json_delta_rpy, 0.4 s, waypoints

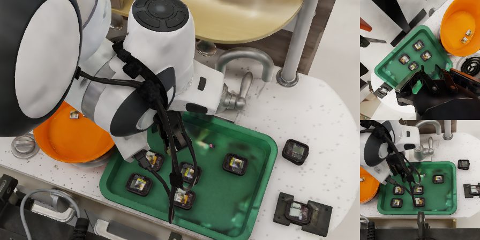R 553 -15 72, 0 1 -100, 60 80 1, 41. Camera 153 -209 954, 44 18 -88, 38 -93 0

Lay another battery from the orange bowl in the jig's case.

{"arm": {"position": {"x": 0.2, "y": 170.7, "z": 14.7}, "rotation": {"roll": -0.6, "pitch": 0.4, "yaw": -27.8}, "grip": 0.48}}
